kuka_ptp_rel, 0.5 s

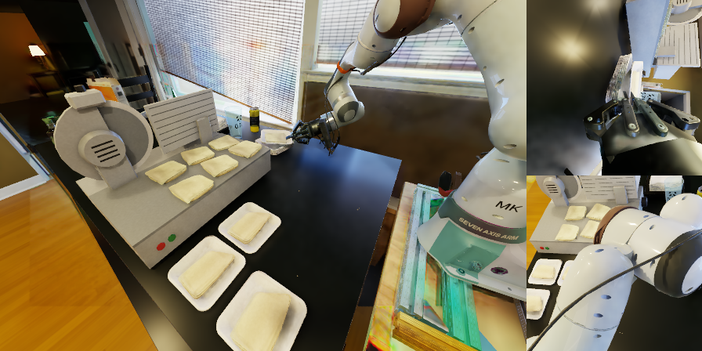R joints -30 48 -12 -103 95 110 -56, 624 -265 56, 74 55 -39, 32 22 92, 8. Camera 198 494 473, 50 -63 -59, -80 -60 -4

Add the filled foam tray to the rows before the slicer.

PTP_REL {A1 -0.19, A2 -1.82, A3 -0.19, A4 -0.96, A5 -0.22, A6 -1.19, A7 0.37}
GRIP(8.1)
